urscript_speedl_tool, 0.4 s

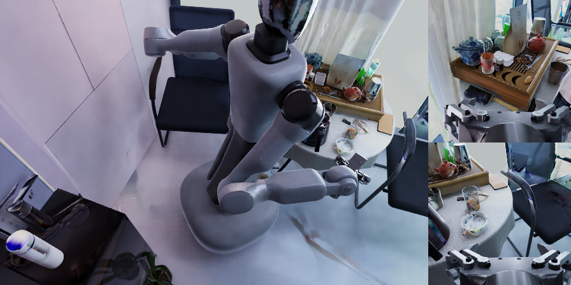R 583 961 566, 59 62 52, 66 1 -75, 101. L 317 932 1146, 83 55 13, 17 -2 -98, 101. Camera 1111, 0 81 58, 100 0 0

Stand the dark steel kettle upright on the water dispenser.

speedl(in_tool([0.075, -0.066, 0.047, 0.15, -0.02, -0.13]), a=5) # right
rq_move(125) # right
speedl(in_tool([0.000, 0.000, 0.000, 0.00, 0.00, 0.00]), a=5) # left
rq_move(0) # left
